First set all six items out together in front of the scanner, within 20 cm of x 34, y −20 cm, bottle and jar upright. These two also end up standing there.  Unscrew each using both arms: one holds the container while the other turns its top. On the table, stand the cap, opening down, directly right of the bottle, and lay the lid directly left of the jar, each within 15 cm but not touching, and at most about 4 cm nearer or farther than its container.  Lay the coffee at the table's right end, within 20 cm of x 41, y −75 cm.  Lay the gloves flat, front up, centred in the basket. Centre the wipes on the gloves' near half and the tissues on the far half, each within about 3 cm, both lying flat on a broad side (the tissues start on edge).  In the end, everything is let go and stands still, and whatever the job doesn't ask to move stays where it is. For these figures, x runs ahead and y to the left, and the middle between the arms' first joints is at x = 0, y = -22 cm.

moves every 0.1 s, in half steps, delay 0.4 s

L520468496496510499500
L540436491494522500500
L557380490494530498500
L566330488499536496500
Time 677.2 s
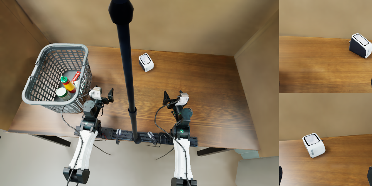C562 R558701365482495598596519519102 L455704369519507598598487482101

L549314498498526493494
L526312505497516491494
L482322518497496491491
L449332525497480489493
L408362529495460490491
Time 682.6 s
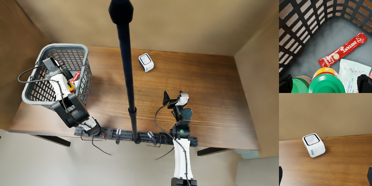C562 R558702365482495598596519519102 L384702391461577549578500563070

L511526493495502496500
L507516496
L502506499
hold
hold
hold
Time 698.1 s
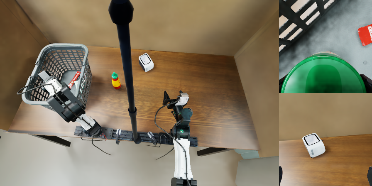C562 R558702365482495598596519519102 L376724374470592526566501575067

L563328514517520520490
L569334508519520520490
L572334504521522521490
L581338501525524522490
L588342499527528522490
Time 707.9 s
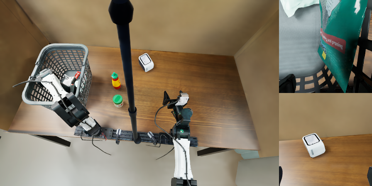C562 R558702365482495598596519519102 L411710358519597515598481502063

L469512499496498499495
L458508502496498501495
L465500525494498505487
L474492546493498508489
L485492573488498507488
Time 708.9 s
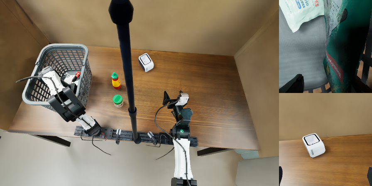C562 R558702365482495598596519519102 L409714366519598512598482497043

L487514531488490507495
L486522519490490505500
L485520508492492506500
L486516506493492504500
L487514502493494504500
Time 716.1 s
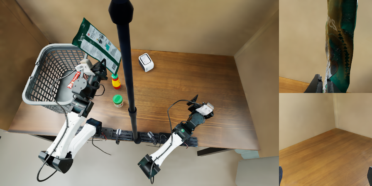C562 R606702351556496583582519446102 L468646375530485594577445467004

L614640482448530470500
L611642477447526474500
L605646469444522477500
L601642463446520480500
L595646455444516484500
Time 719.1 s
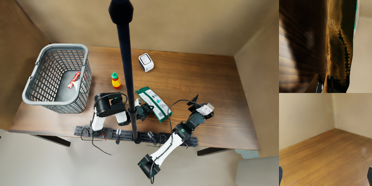C562 R607702350556496582581519445102 L530736355573541555531409526004

L499504498
L499504498
L499504498
L499504498
L499504498
L499504498
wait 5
L498502499500500500540
L498500499500500500540
L499492502501500498523
L501488502499500496505
L501486502
L501486502
L501486504
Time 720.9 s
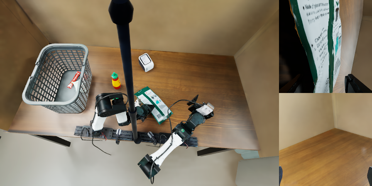C562 R607702350556496582581519445102 L530739354572543555534410527044

L501486504
L499488502
L499492502
hold
hold
hold
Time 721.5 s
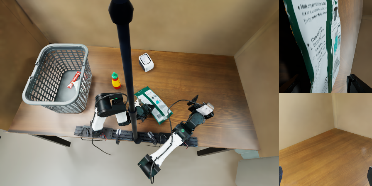C562 R607702350556496582581519445102 L530738354572543554534410526047

L471496479491498510500
L440494457482498524500
L414464466487498523500
L406440485496498520500
L413418533513494512500
L423404571525494507500
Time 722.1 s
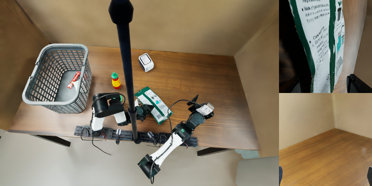C562 R607702350556496582581519445102 L527739352570549552539413530047

L426400589532494512500
L430400588533496516500
L438380588535498515500
L440368589535498515500
L433368580534498518500
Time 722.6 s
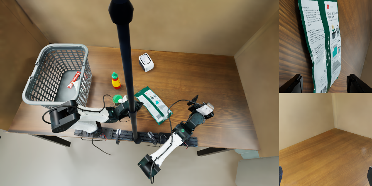C562 R607702350556496582581519445102 L507725355559558556547418533047

L428370575534496520500
L421372570532496524500
L416372567532496526500
L409372561529494529500
L406374556526494533500
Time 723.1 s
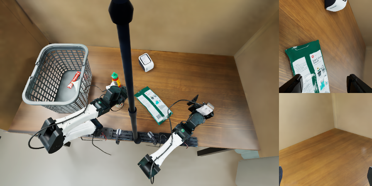C562 R607702350556496582581519445102 L489705372547552571552419525047

L401376554523494534500
L397382553520492537500
L391396551515492540500
L387402550513492541500
L380414548506494542500
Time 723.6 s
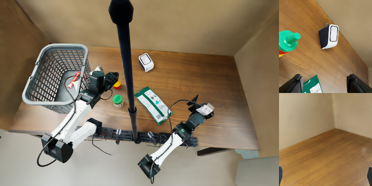C562 R607702350556496582581519445102 L468681384530547583561424521047

L374422546502494542500
L366444546496498543500
L361460547490500541500
L362496545483504537500
L362520543478510531500
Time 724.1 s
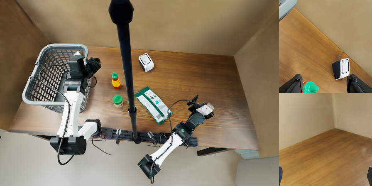C562 R607702350556496582581519445102 L442663393508546588573437527047

L372554537472516525500
L382574538471522521500
L410602536468534516500
L430620533467540513500
L466636532467548511500
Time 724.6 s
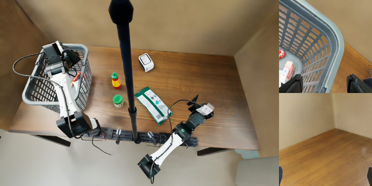C562 R607702350556496582581519445102 L412662400492557582581456539047

L491642531468554509500
L520642525471556508500
L538648520471558506500
L543638517476548503500
L541628516481538501500
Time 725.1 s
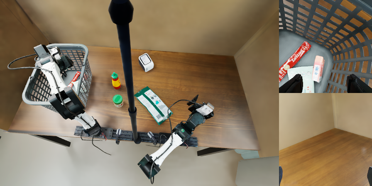C562 R607702350556496582581519445102 L397690405504577563590470532047

L526586512489524501500
L515552506494514500500
L507530506496510501500
L505526506496508499500
L505526506494506498500
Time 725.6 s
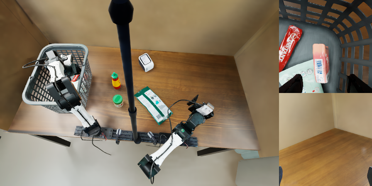C562 R607702350556496582581519445102 L403712407516585550596474514047

L505526506494506498500
L505520506496506499500
L503510503
hold
hold
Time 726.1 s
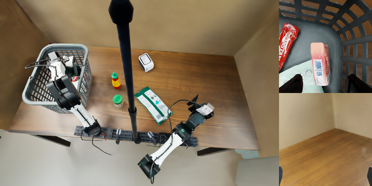C562 R607702350556496582581519445102 L404715407517586548596475511047

hold
hold
hold
L502528507495494494500
L504560514491490489500
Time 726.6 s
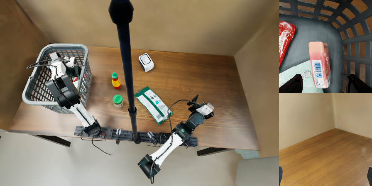C562 R607702350556496582581519445102 L404717407519586547596475509047

L509578513485490487500
L513580504483490487500
L513562500486492492500
L509548498487494494500
L506532495491494495500
L500522494492494498500
L497510495496494499500
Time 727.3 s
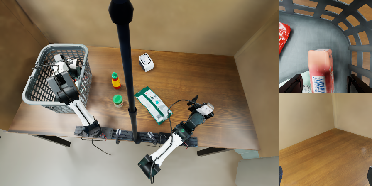C562 R607702350556496582581519445102 L405729411522588543595471512047

L498508493496494499500
L498508493496494499500
L498508493496494499500
L498508493496494501500
L498506493
L499504496
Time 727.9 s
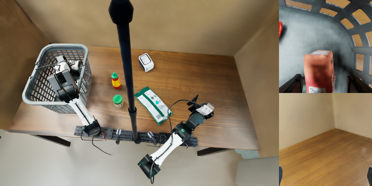C562 R607702350556496582581519445102 L406732412523588541594469513047

hold
hold
hold
hold
L500498500500502500462
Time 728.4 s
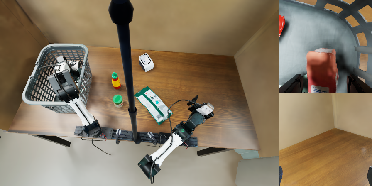C562 R607702350556496582581519445102 L406733411522589539594470516047

L499498502500502500462
L499496502500502500482
L499496502500502500491
L499498502500502500491
L499496502502502501491
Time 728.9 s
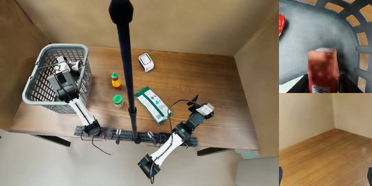C562 R607702350556496582581519445102 L406733411522589539594470516023

L499496502
L499496502
L499496502
L499496502
L499496502
L499496502
L499496502
L499496502
L499496502
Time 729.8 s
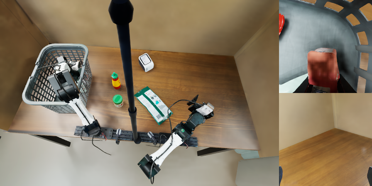C562 R607702350556496582581519445102 L406733411522589539594470516019

L488470497502498499490
L478442489506498502490
L466396496519494508490
L453356503531488513490
L454316514542480519490
L464298523550474521490
L479302521551470517490
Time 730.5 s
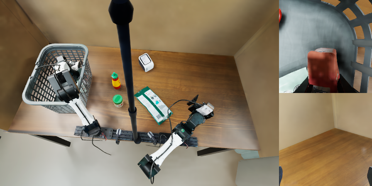C562 R607702350556496582581519445102 L406731409524590536594469516019

L484308518550468515490
L495312515552468509490
L502312515552468507490
L523314515554472501490
L537316515555474497490
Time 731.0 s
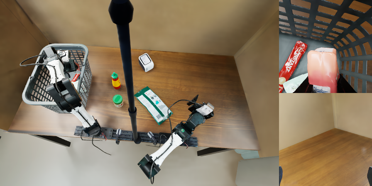C562 R607702350556496582581519445102 L400696412506577564595477519019

L564330517556480487490
L584344519554484479490
L613388521544492465490
L629434521534498454490
L637496522515504448490
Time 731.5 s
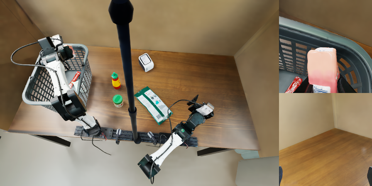C562 R607702350556496582581519445102 L404666417494552585594474522019

L637544522501506446490
L630570520491506447490
L627578517488506450490
L621582513484506454490
L619594512481506457490
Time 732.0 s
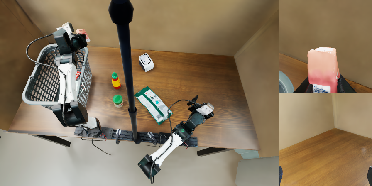C562 R607702350556496582581519445102 L431647423508527596588453506019

L615612513474504461490
L613626513471504464490
L610630508470502466490
L606632502470500468490
L602636495469498470490
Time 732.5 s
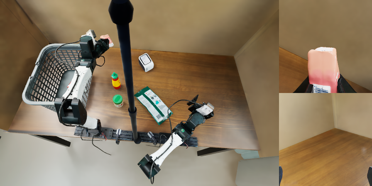C562 R607702350556496582581519445102 L460659426528527592572431498019

L598638492468498474490
L592644484468498476490
L587648480469496478490
L579654473468494480490
L572658467466494482490
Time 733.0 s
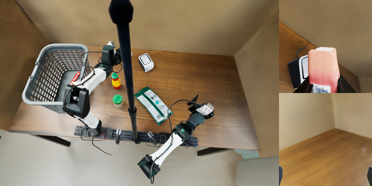C562 R607702350556496582581519445102 L486681427542534584559419504019

L561660462467494486490
L554656458468492488490
L534640462473492492490
L517622470476490495490
L497596482484488497490
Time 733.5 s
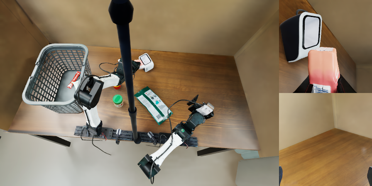C562 R607702350556496582581519445102 L508711423552543574548414516019

L488578490490488499490
L486566492494490500490
L484558491493492502490
L484546491493492502490
L484532491494492500490
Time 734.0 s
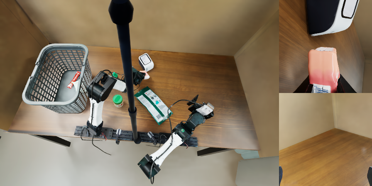C562 R607702350556496582581519445102 L515731418554548569545414525019

L486522492496492501490
L486522492496492501490
L486522492495494503490
L486524492495494503490
L487520494495494503490
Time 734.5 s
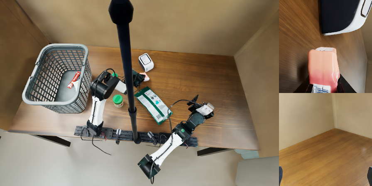C562 R607702350556496582581519445102 L515736418554548569544414526019

L491514495
L496504499
hold
hold
hold
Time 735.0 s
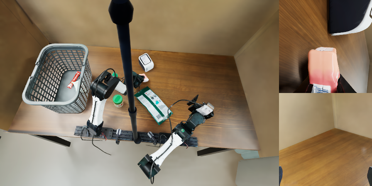C562 R607702350556496582581519445102 L513739417552550569544415528019

L502498501501500498528
L502498501501500498528
L500498500500500500517
hold
hold
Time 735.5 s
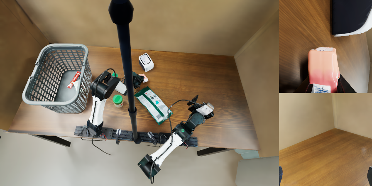C562 R607702350556496582581519445102 L513739417551550570544415529023

hold
L471488485501502504500
L441476472503504509500
L431422492514508525500
L436372527526512539500
L448320556539512539500
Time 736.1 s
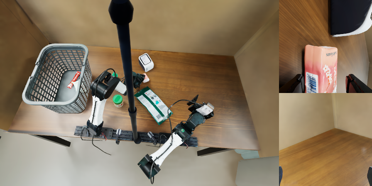C562 R607702350556496582581519445102 L513739417551550570544415529045

L461284574547512531500
L453274576547508524508
L438284567543502523508
L421296556539500522509
L411300549537498523506
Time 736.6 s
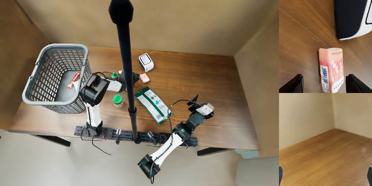C562 R607702350556496582581519445102 L502729415543560567562426527045

L395306538535496523507
L385308529536494521505
L375318515533494522507
L369328507531492522505
L361340497527492522507
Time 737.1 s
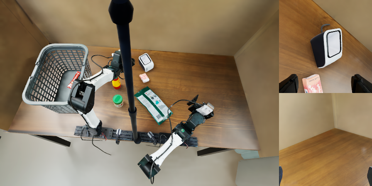C562 R607702350556496582581519445102 L490698424534556575573434516058

L359350490524492524505
L355362482522492523508
L353372475520490525506
L349392468514488523508
L348406463510488524505
